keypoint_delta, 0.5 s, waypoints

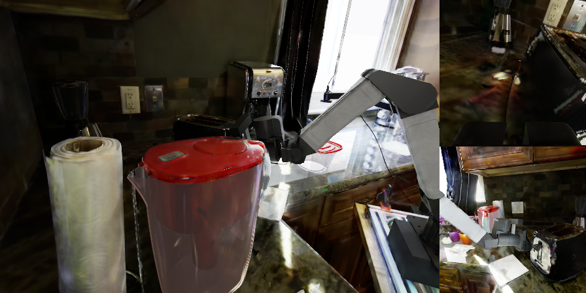R 15 329 677, -85 26 46, 42 -20 89, 0. Camera 401, 1 37 93, 100 -4 0

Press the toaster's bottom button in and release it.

R507498509502500502502500502
